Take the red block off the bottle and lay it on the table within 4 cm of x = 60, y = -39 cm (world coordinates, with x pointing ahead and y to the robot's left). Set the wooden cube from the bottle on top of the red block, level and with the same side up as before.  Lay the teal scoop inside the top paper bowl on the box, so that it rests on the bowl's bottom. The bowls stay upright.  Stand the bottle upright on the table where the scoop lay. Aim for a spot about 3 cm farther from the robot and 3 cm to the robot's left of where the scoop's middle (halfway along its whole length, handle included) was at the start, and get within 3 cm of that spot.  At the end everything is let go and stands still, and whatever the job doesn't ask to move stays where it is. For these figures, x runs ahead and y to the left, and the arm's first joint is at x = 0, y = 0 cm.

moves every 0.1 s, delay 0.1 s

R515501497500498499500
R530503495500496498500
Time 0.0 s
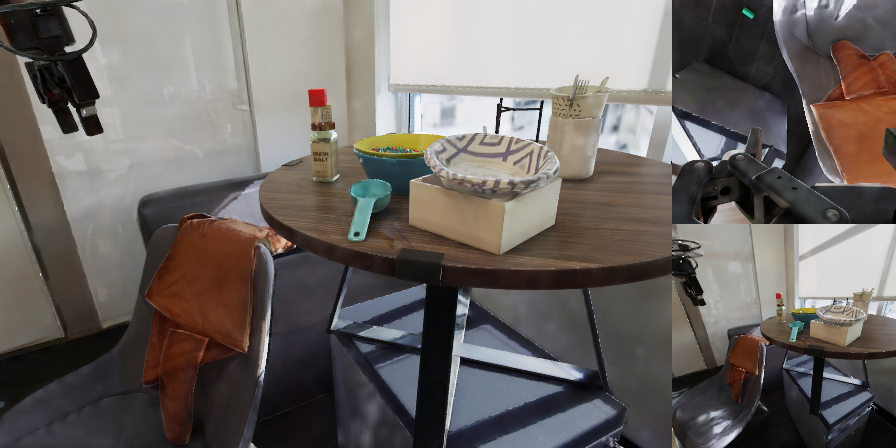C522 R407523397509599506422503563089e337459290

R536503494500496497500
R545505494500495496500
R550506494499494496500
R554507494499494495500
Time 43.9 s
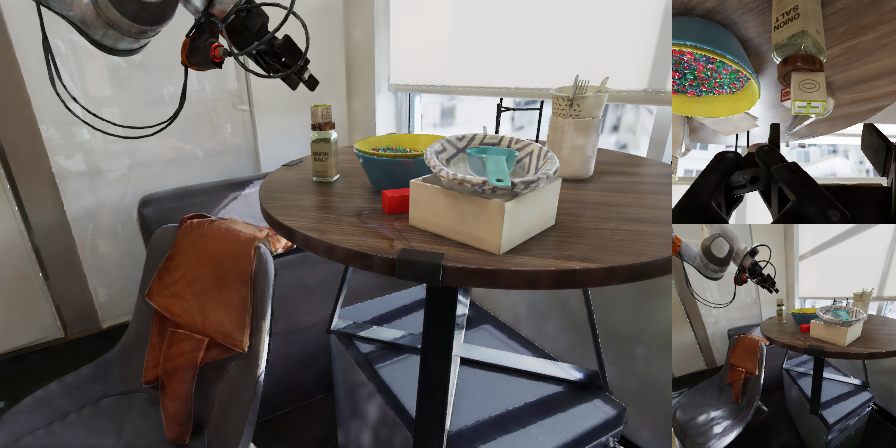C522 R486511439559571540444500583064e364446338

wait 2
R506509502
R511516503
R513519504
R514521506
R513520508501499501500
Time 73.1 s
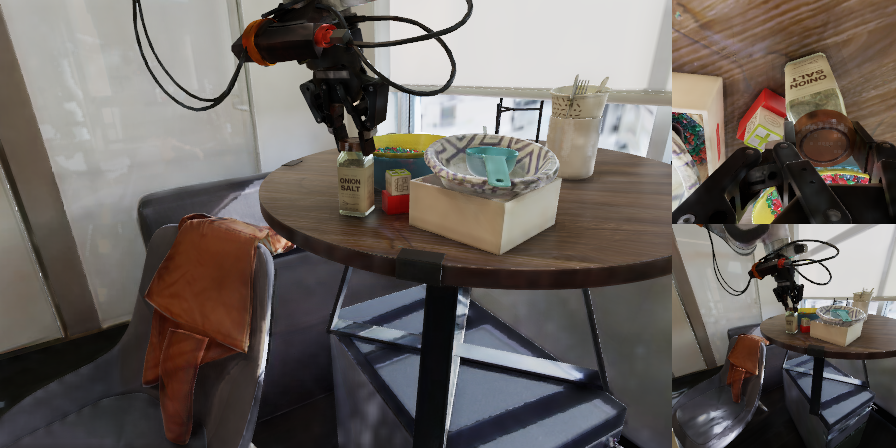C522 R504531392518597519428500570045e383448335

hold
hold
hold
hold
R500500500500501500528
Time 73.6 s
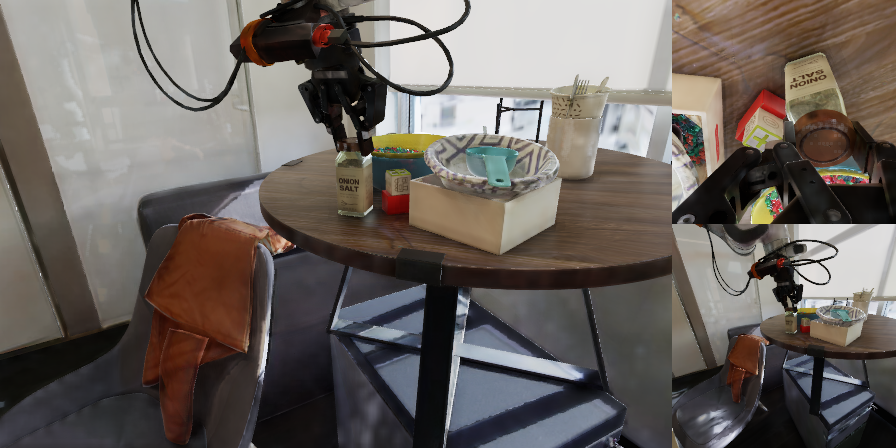C522 R504531392518597519428500570045e383448335

R500500500500501500528
R500500500500501500528
R500500500500501500519
R500500500500501500510
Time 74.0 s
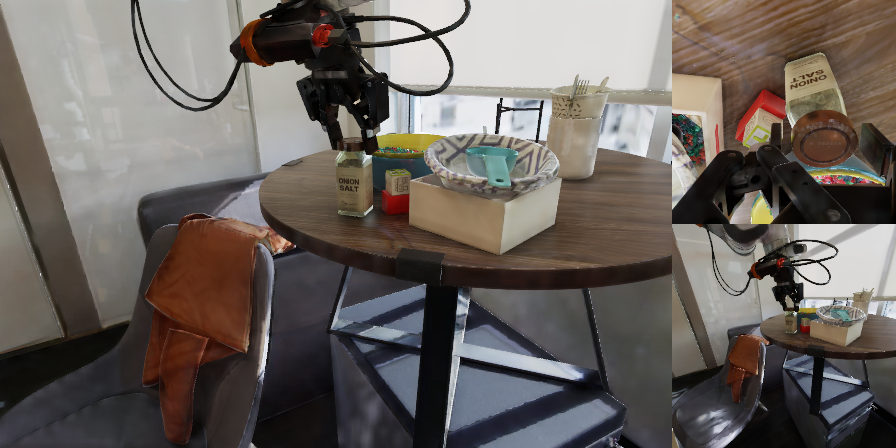C522 R504531392518597519428500570072e383448335

hold
hold
hold
hold
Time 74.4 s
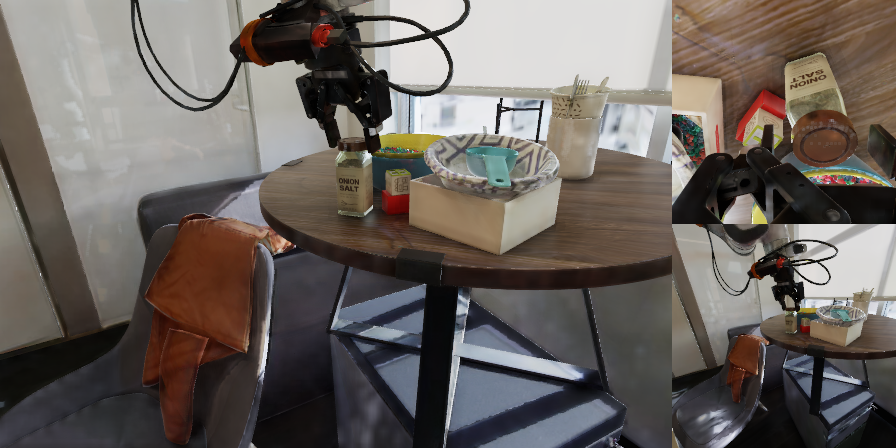C522 R504531392518597519429500570072e382448335

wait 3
R499487499
R498474498
R497462497
R495454496
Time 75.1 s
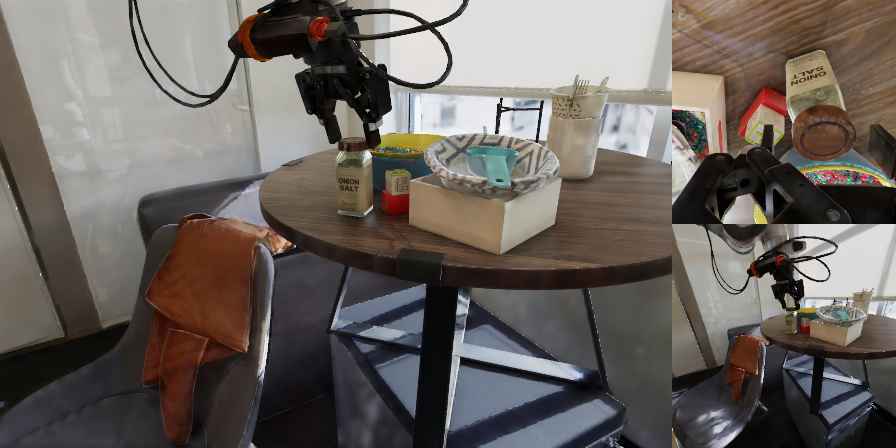C522 R504527392520596518429501571072e381447335

R495456496
R495461496500499503500
R497475497500499504500
R498487499500499504500
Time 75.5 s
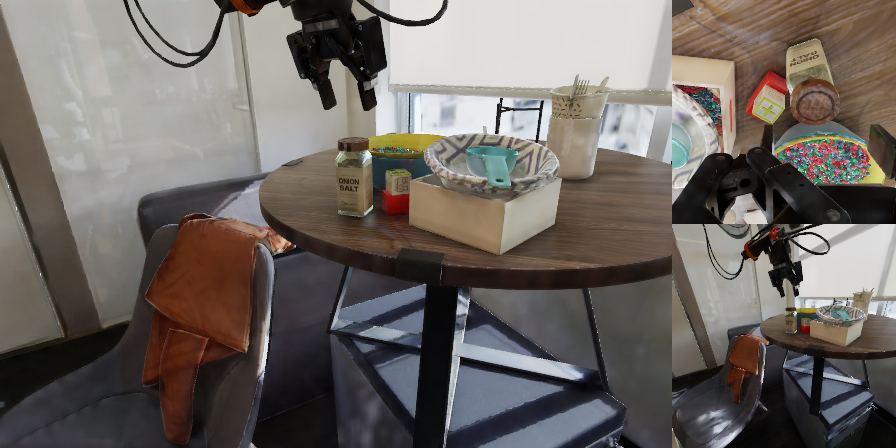C522 R503515391521596518430502571072e377447335

R500495499500499504500
R500498500500499503500
R500499500500499503500
R500499500500499503500
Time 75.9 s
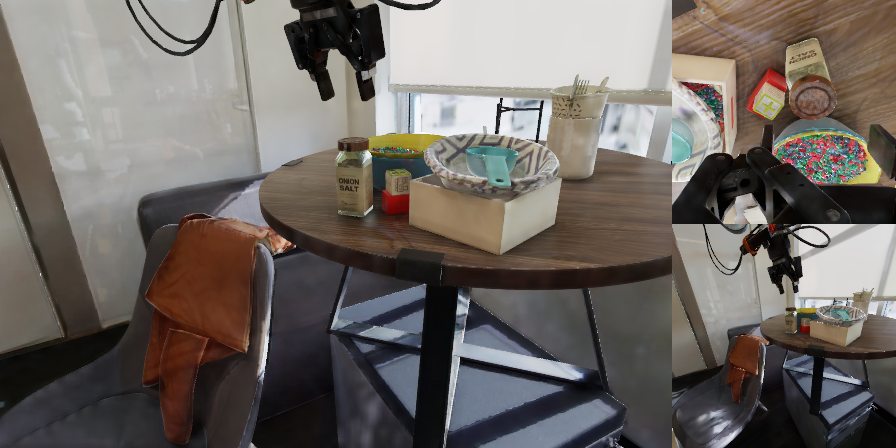C522 R502514391521596518429502571072e377447335

hold
R503499500
R504500500
R503501500
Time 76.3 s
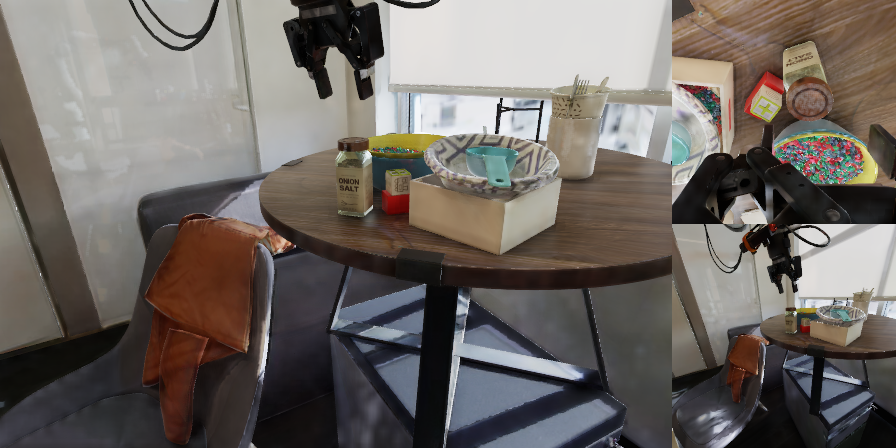C522 R502514391518597518429500571072e378447335

hold
hold
hold
hold
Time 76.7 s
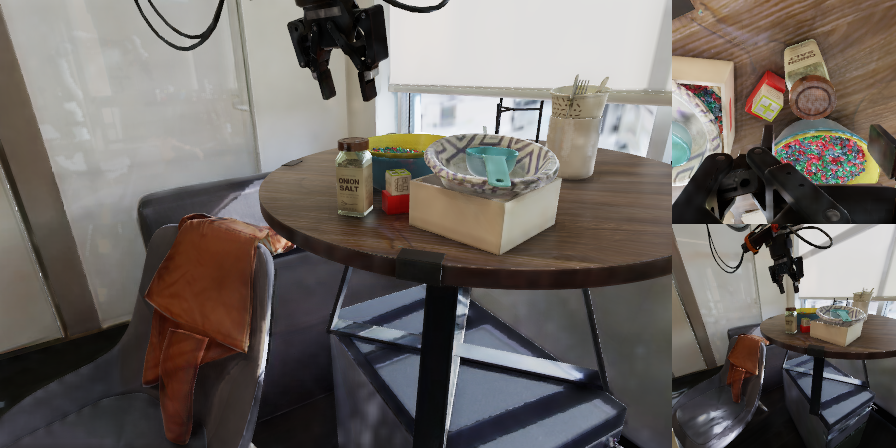C522 R503514391518597518429500570072e379447335

hold
hold
hold
hold
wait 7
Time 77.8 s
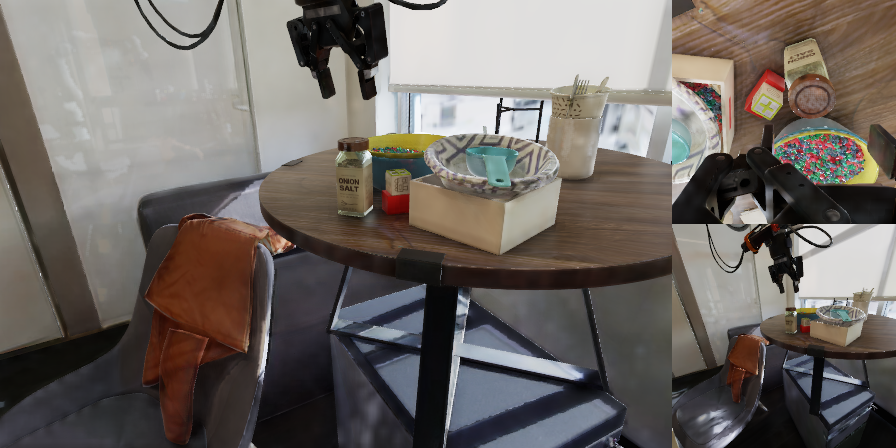C522 R503514391518597518429500570072e379447335

done
